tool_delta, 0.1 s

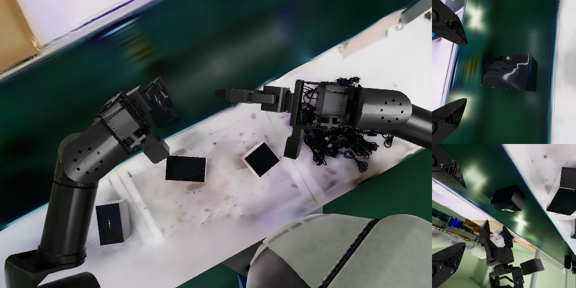R 12 691 153, -90 39 19, -43 -88 -20, 92. L -201 764 176, -7 88 47, -86 18 -48, 92. Camera 890, 0 100 4, 100 0 0

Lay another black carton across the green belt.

R500500500 L503501464515488499499
